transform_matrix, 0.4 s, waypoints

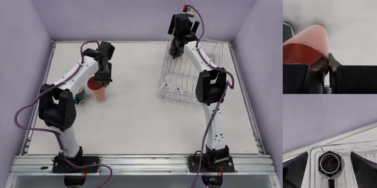R 662 -209 197, 90 -26 -36, -31 -95 -8, 82. L 357 190 133, 30 6 -95, 0 -100 -6, 5. Camera -165 16 968, 49 -1 -87, 0 -100 1
right matrix: 0.322 -0.309 0.895 0.662 -0.188 -0.947 -0.259 -0.209 0.928 -0.084 -0.363 0.197; gripper: 0.082
left matrix: 0.955 0.004 0.298 0.357 -0.015 -0.998 0.059 0.190 0.297 -0.061 -0.953 0.133; gripper: 0.005

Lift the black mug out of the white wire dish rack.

right matrix: 0.358 -0.325 0.875 0.662 -0.164 -0.945 -0.284 -0.209 0.919 -0.042 -0.391 0.180
left matrix: 0.953 0.009 0.303 0.357 -0.010 -0.998 0.061 0.188 0.303 -0.061 -0.951 0.134; gripper: 0.000
